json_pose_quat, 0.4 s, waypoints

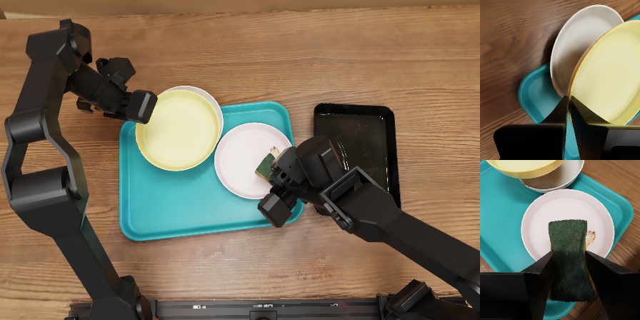R 271 -35 75, 44 45 -78, 72 -69 1, 37. L 408 271 89, -2 -37 -93, -35 -87 35, 1. Camera 62 39 786, 33 1 -94, -2 -100 -2
{"right": {"position": [0.271, -0.035, 0.075], "rotation": [0.127, -0.866, -0.373, -0.307], "gripper": 0.037}, "left": {"position": [0.408, 0.271, 0.089], "rotation": [0.187, 0.966, -0.174, 0.025], "gripper": 0.001}}

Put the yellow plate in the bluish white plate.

{"right": {"position": [0.272, -0.035, 0.075], "gripper": 0.031}, "left": {"position": [0.445, 0.267, 0.087], "rotation": [0.179, 0.968, -0.170, 0.048], "gripper": 0.000}}
